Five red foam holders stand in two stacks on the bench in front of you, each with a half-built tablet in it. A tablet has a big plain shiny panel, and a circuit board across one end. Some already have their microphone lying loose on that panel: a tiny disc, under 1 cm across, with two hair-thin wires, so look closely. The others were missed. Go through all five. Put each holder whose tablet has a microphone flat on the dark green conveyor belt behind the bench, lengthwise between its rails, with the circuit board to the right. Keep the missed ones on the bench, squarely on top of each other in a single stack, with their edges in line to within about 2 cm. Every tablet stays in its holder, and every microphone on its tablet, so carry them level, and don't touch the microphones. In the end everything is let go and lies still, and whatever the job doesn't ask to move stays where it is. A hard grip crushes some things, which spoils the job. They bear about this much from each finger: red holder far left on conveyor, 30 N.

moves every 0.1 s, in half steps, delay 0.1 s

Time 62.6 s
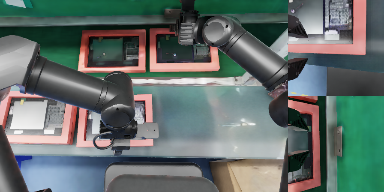C572 R530682381502582558600500498045e581617280 L463696267475597499502499400045e423581284

hold
L500498504
L500498504
L500500504
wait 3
L498518502
L498536502
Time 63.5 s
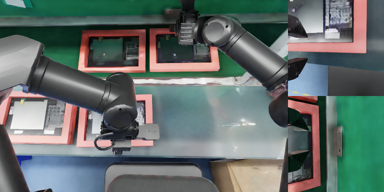C572 R530682381502582558600500498045e581617280 L464697268474597500502500400045e425582285

L498542496
L498540496
L498530496
L498520494
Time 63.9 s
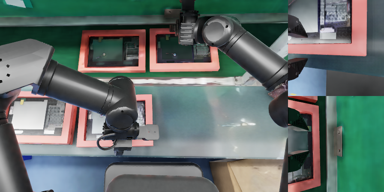C572 R530682381502582558600500498045e581617280 L463705268474597499502500400045e425588286

L500512498e494524502
L500510498e492524503
L502506496500500498492
L502502498500500500492
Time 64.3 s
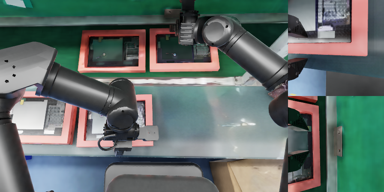C572 R530682381502582558600500498045e581617280 L463707268474597500502500400044e425591287

L502500496500500500484
L502500498500500500484
L500500496498500500484
L500500496498500500484
